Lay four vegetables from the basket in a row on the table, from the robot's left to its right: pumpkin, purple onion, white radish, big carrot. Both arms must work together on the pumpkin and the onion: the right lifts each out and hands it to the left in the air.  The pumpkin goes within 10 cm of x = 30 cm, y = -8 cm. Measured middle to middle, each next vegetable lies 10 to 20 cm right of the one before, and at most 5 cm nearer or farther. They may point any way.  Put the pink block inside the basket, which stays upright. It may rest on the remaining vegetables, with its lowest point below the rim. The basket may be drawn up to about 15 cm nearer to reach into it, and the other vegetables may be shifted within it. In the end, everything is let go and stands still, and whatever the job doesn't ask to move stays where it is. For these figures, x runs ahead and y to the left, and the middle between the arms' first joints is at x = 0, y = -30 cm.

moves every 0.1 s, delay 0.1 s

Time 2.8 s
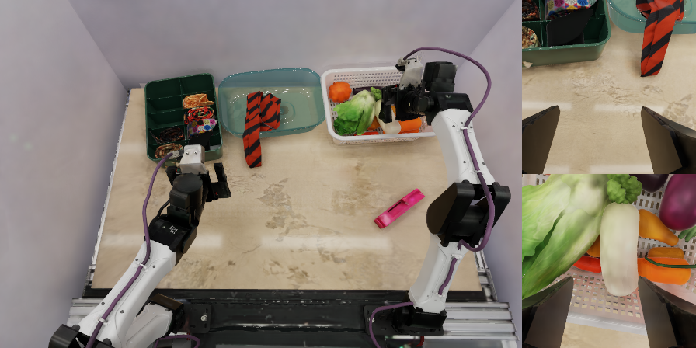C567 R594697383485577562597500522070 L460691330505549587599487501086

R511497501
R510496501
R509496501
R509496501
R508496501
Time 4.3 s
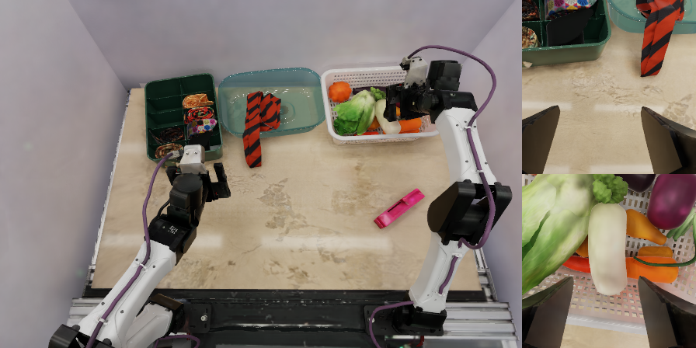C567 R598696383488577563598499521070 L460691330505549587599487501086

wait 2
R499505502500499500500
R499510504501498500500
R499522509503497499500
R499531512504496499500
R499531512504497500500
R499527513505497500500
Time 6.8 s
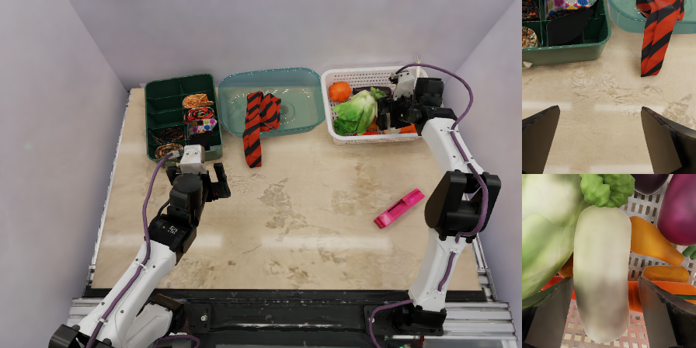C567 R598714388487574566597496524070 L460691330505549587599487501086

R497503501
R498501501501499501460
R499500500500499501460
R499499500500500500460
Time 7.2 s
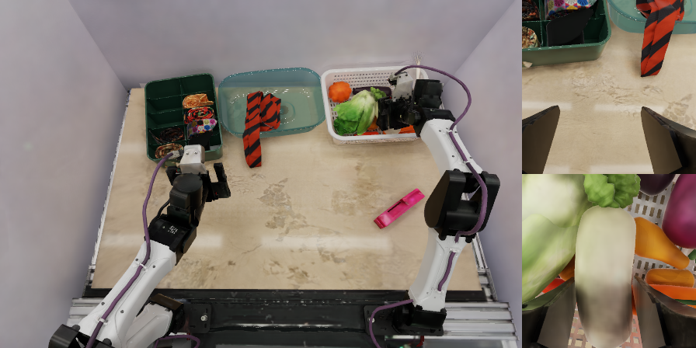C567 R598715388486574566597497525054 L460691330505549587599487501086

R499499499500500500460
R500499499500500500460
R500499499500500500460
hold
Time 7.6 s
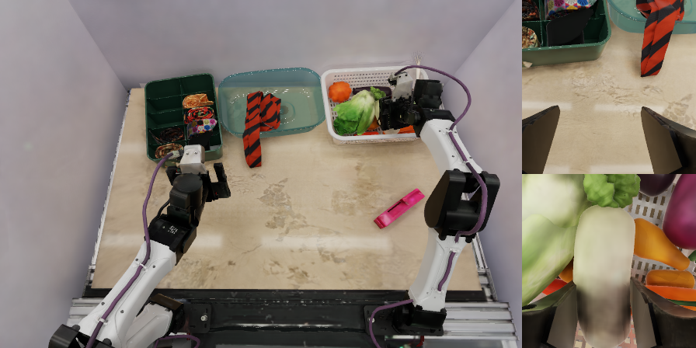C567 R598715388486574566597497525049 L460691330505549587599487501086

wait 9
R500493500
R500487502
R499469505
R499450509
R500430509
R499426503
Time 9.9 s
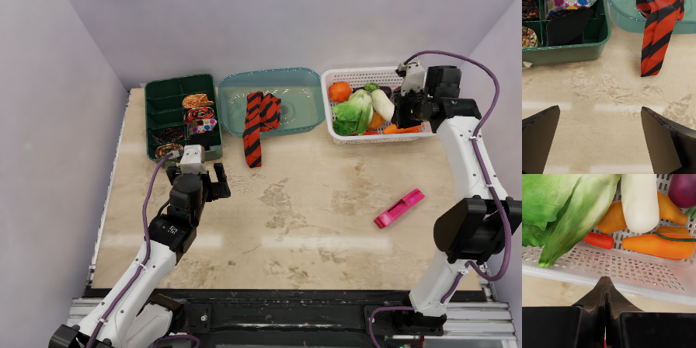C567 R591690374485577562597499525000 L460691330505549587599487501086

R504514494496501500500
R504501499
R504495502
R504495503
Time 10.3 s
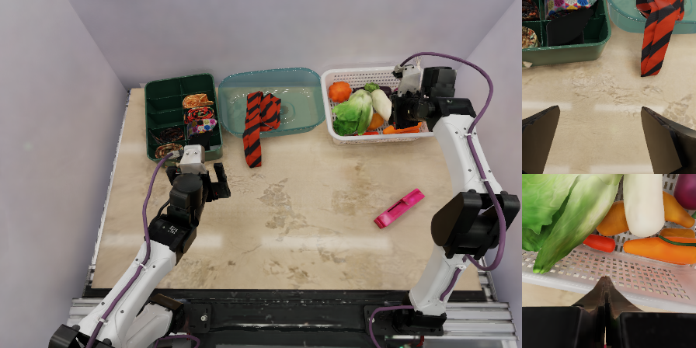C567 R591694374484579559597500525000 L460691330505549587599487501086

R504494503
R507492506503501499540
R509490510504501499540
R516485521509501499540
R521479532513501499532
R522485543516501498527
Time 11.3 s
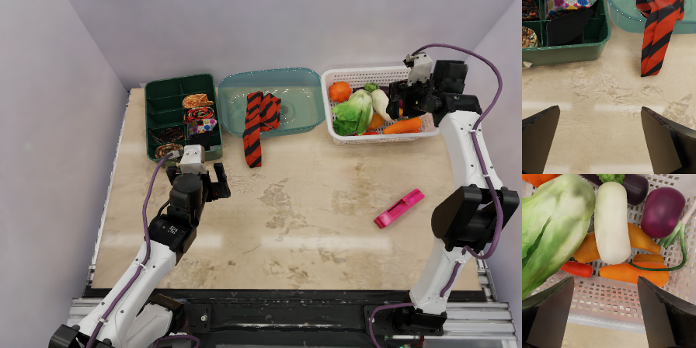C567 R598692385487571569597496523069 L460691330505549587599487501086

R504498529510500499500
R504496528510500499500
R504498526509500499500
R503499523508500499500
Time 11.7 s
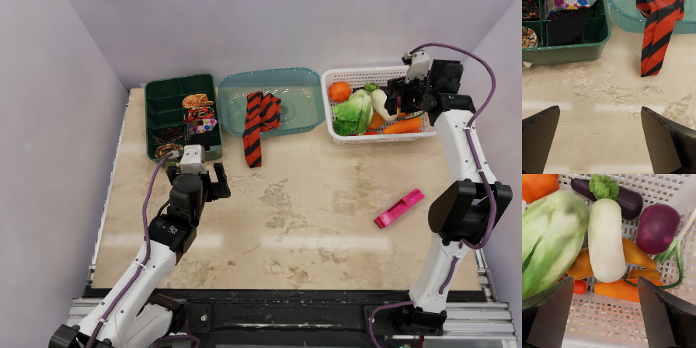C567 R599694391487567573597494522069 L460691330505549587599487501086

R503500520507500499500
R503499520507500499500
R503500520507500499500
R502500520506500499500
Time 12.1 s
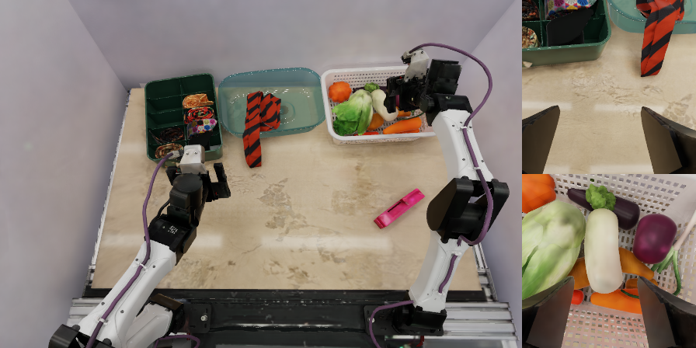C567 R599695394488565575597493522069 L460691330505549587599487501086

R502499517505500500500
R502497514505500500500
R502496511504500500500
R502495510504501500500
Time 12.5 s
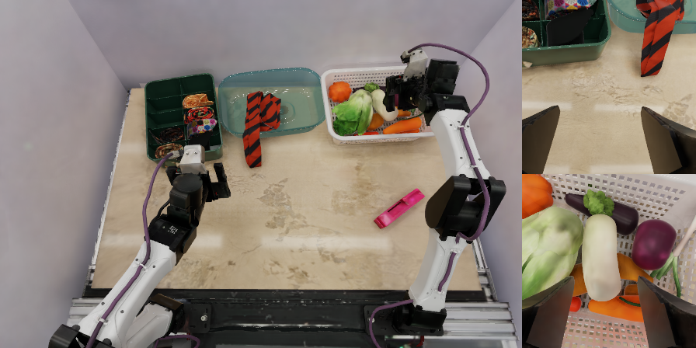C567 R599696396487564576597492522069 L460691330505549587599487501086

R502496510504501500500
R502496510504501499500
R502497509503501499500
R501499506
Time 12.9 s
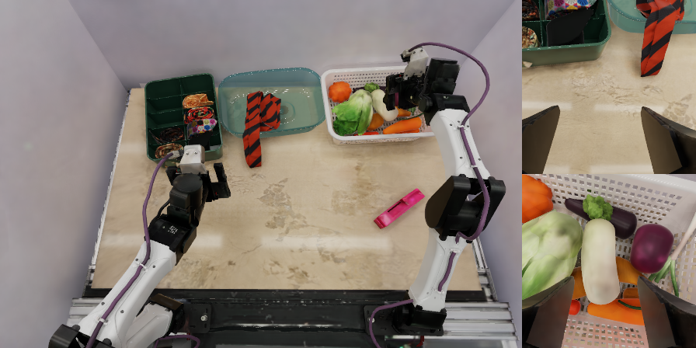C567 R599695397487562578597492522069 L460691330505549587599487501086

R501500503
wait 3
R500507500499500501500
R499513500499499502500
R498528500498498505500
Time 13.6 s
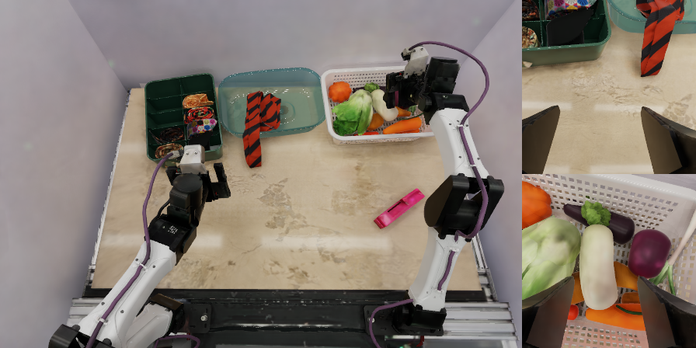C567 R599695398488561579597491522069 L460691330505549587599487501086

R499539499497497507500
R498542497495497508500
R498544496495497507500
R498538496496498506500
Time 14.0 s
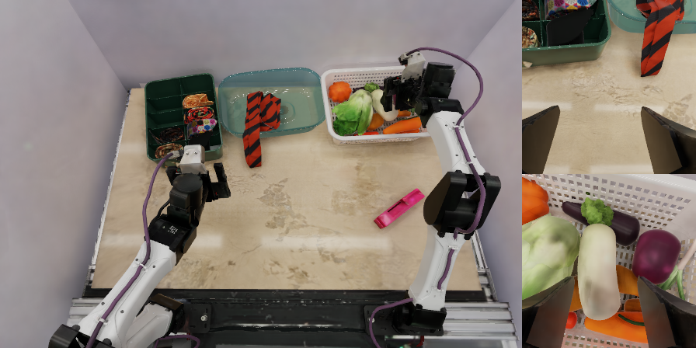C567 R599702400485561578597494523069 L460691330505549587599487501086

R496531496497498505500
R496524497498498505500
R497522497498498504500
R497522495497499504500
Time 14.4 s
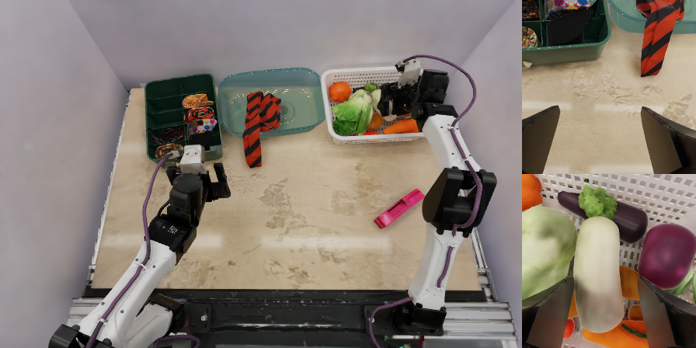C567 R599708400483561577597496524069 L460691330505549587599487501086

R498523494497499504500
R498524494497499504500
R498523494496499503500
R498522494496499503500
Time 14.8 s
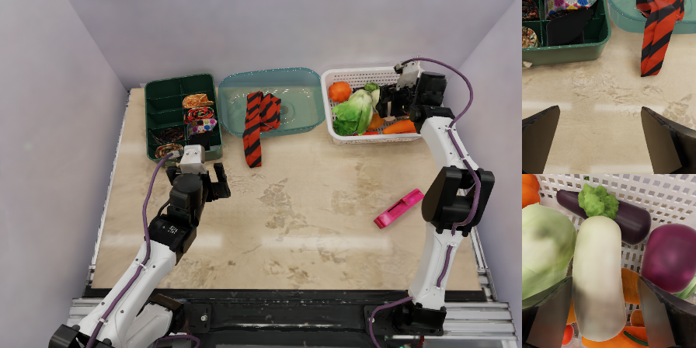C567 R599711401482560578597497524069 L460691330505549587599487501086

R498520493496499503500
R498516494497499503500
R498513493498499503500
R498513493497499503500
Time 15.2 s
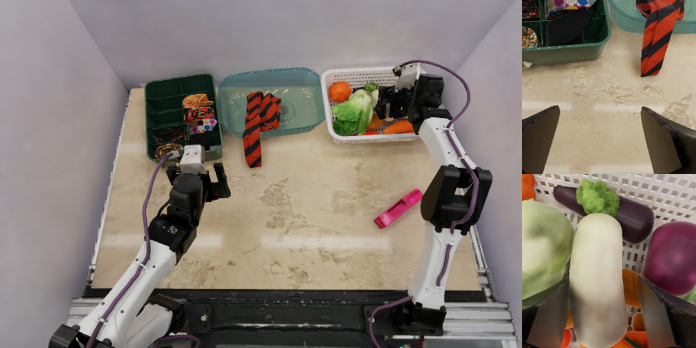C567 R599713401482561578597497524069 L460691330505549587599487501086

R498514492496499503500
R498511492497499503500
R498511492497499503500
R498511492497499503500
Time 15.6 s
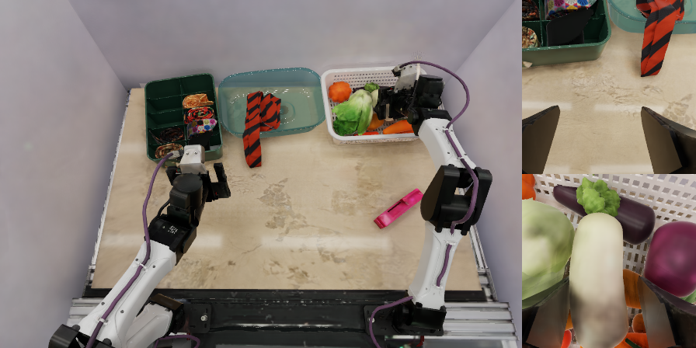C567 R599714401482560578597497525069 L460691330505549587599487501086

R499508493496500502500
R499506494496500501460
R499502496498500501460
R500501497498500500460
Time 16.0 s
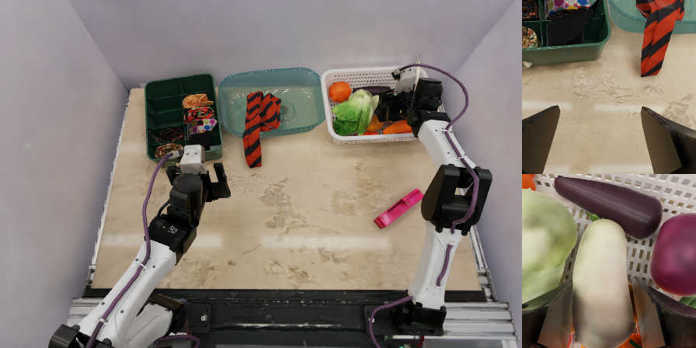C567 R599717400480561577597500525055 L460691330505549587599487501086

R500500498499500500460
R500500498499500500460
R500500498499500500460
R500501498
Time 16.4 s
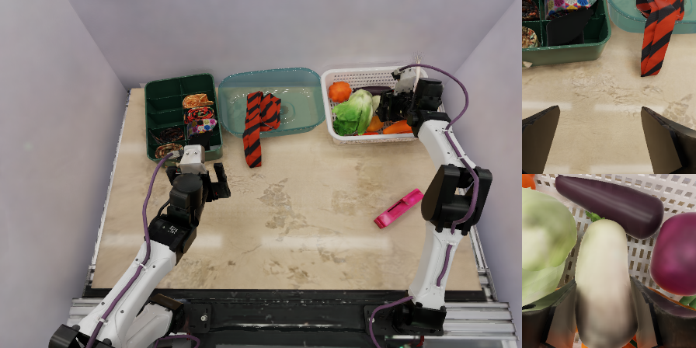C567 R599717400480561576597500525050 L460691330505549587599487501086

R500500498
R500501498
R500500498
R500501498
R500500498
R500500498
hold
R500501498
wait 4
R500494498
R500488497
R501469495
R503451496
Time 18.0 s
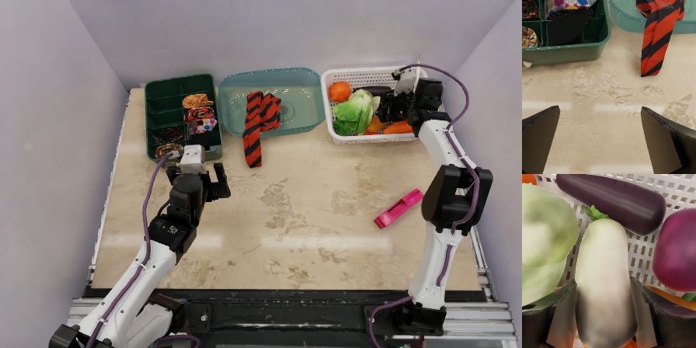C567 R598717398480563575597501525050 L460691330505549587599487501086

R504429494
R505409495507500499490
R504414501511500498490
R503426509514500498490
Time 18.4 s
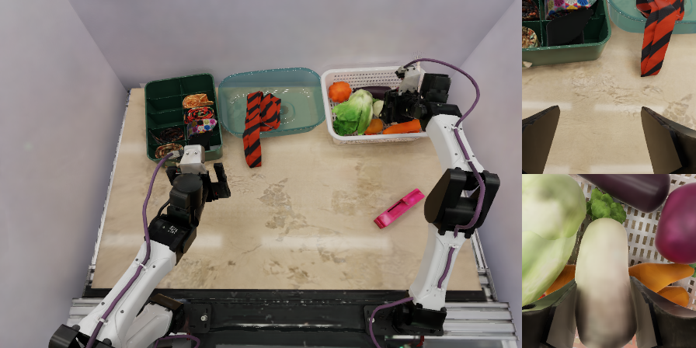C567 R599710392479571568597505524050 L460691330505549587599487501086

R498434495514501498490
R494440478512502498490
R492445467511503498490
R491441471515505497490
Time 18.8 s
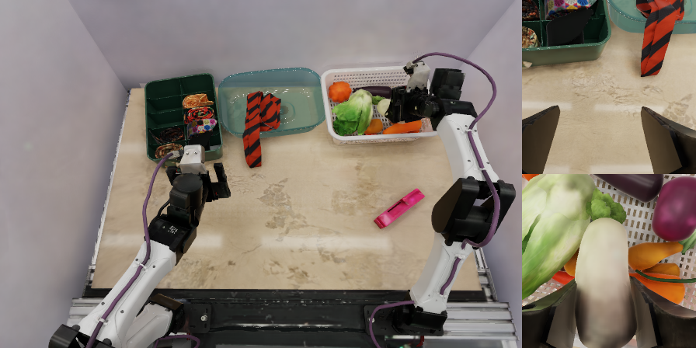C567 R598700383480572567597506523050 L460691330505549587599487501086

R491444478517505497490
R493458495516504497490
R492466496515504497490
R489470494515504497490
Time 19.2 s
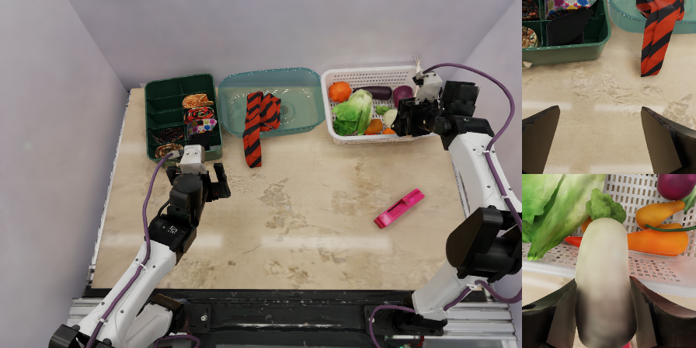C567 R597691369483571569598505519050 L460691330505549587599487501086

R485471482514505497490
R488464493515504497490
R486463494516504497490
R484471493514505497490
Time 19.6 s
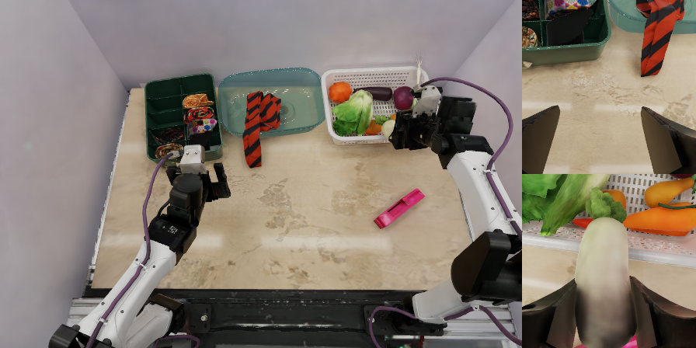C567 R593689358486570570599504516050 L460691330505549587599487501086

R479481483512506498490
R483477494513505498490
R481474498515506498490
R480475500516507498490
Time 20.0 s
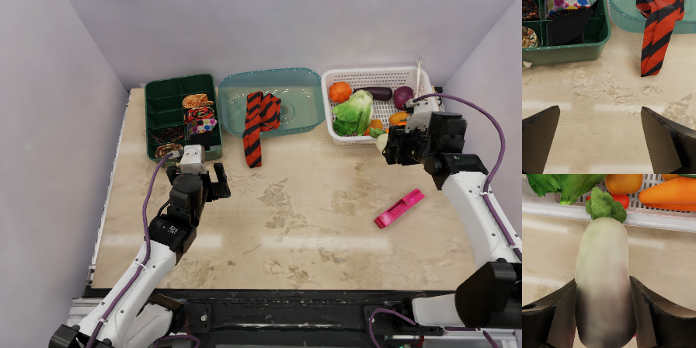C567 R587690347488572569599503514050 L460691330505549587599487501086

R475482492514507498490
R478480499514506499490
R478479503515507499490
R477482504516508499490
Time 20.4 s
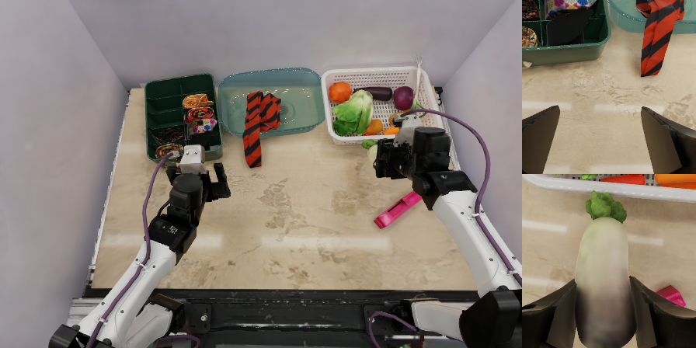C567 R580691338491572569599501511050 L460691330505549587599487501086

R471488497514509499490
R475485503514507500490
R475483506515508501490
R475485507516510501490
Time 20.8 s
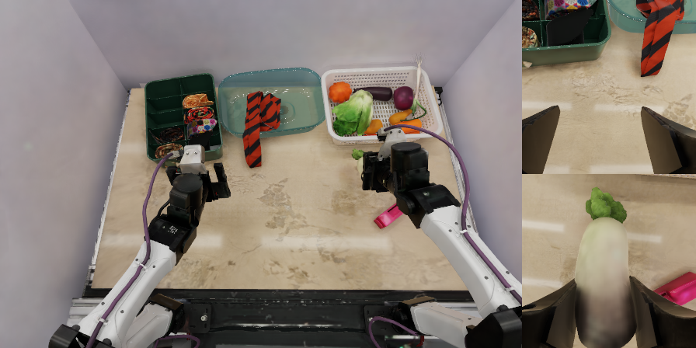C567 R572694331495572569600499509050 L460691330505549587599487501086

R469490501515510501490
R471487505515508502490
R472486507515509503490
R472486507515511503490
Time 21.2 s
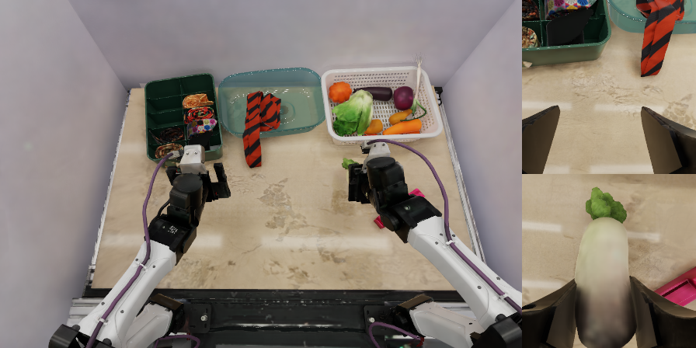C567 R564698325498572570600496506050 L460691330505549587599487501086

R466490502515511503490
R470488505514509503490
R471491504514510504490
R471494503513512504490
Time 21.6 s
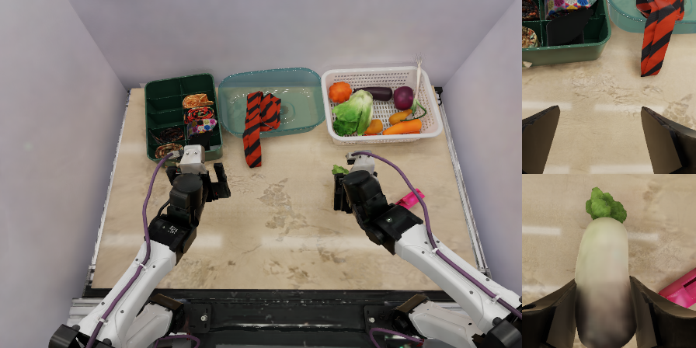C567 R555700320502570571600495502050 L460691330505549587599487501086

R465500498512512503490
R468499501511509503490
R471501500510510503490
R471501498510512503490
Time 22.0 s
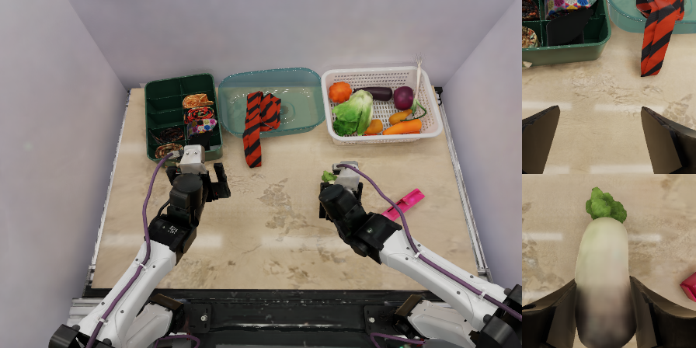C567 R546703315505568573600495498050 L460691330505549587599487501086

R465504494510512502490
R468501497509509502490
R467496500511510504490
R464491501512511506490
